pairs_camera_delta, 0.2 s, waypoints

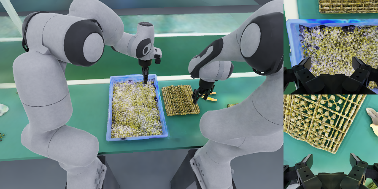R 339 35 950, -5 79 61, 86 -28 43, 76. L 18 -103 996, 0 68 73, 7 73 -68, 85. Camera 858, 0 -63 -77

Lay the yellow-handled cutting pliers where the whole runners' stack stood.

R: position x=+10 y=-10 z=+10 rotation rx=+1.5 ry=-3.7 rz=-4.7 grip=-1 | L: position x=-4 y=+0 z=-3 rotation rx=+0.0 ry=+0.2 rz=-0.2
